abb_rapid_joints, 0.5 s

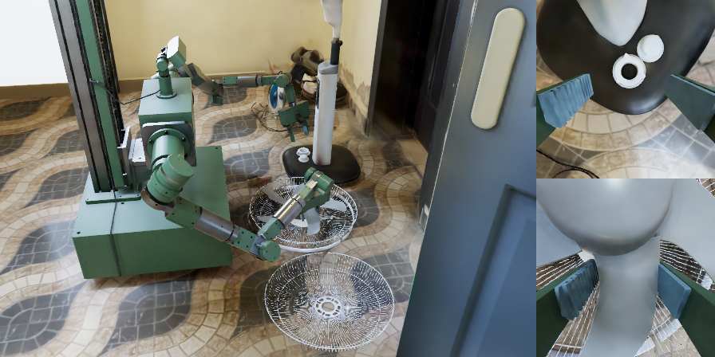R joints 141 -91 -128 -68 42 92 -66, 499 -9 58, 11 36 -93, 95 24 20, 59. L joints -119 -44 119 -95 -63 83 33, 556 502 124, 20 -28 -94, -84 -55 -2, 83. Camera 123 -1551 1311, 11 82 -56, 99 -14 0
T_ROB_R: MoveAbsJ [141.0,-91.4,-128.1,-68.3,42.3,92.0,-65.6], vmax, fine, tool0;
T_ROB_R: g_MoveTo 58.7;
T_ROB_L: MoveAbsJ [-119.4,-43.7,119.1,-94.9,-63.4,82.5,33.0], vmax, fine, tool0;
T_ROB_L: g_MoveTo 82.9;

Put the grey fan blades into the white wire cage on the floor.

T_ROB_R: MoveAbsJ [141.9,-83.0,-122.2,-79.5,47.6,101.8,-66.3], vmax, fine, tool0;
T_ROB_R: g_MoveTo 18.3;
T_ROB_L: g_MoveTo 83.8;
